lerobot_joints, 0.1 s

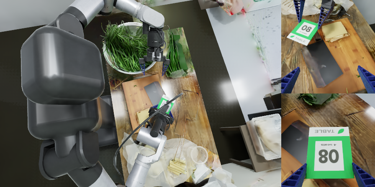R joints -27 -56 44 -119 -45 45 -82, 372 -89 128, 43 55 -72, 78 -63 -1, 79. L joints -51 63 -54 -83 -50 -65 3, 346 109 202, -18 -79 -58, -97 23 -1, 103. Camera 212 -190 1057, 5 23 -97, 98 -19 0
{"right_j1.pos": -27.0, "right_j2.pos": -56.1, "right_j3.pos": 44.3, "right_j4.pos": -119.1, "right_j5.pos": -44.7, "right_j6.pos": 45.3, "right_j7.pos": -82.4, "right_grip.pos": 77, "left_j1.pos": -50.8, "left_j2.pos": 63.4, "left_j3.pos": -54.3, "left_j4.pos": -83.3, "left_j5.pos": -50.1, "left_j6.pos": -65.4, "left_j7.pos": 2.7, "left_grip.pos": 99}

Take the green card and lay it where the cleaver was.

{"right_j1.pos": -23.7, "right_j2.pos": -51.1, "right_j3.pos": 41.7, "right_j4.pos": -117.8, "right_j5.pos": -34.7, "right_j6.pos": 49.3, "right_j7.pos": -73.1, "right_grip.pos": 70, "left_j1.pos": -50.8, "left_j2.pos": 63.4, "left_j3.pos": -54.3, "left_j4.pos": -83.3, "left_j5.pos": -50.1, "left_j6.pos": -65.4, "left_j7.pos": 2.7, "left_grip.pos": 100}
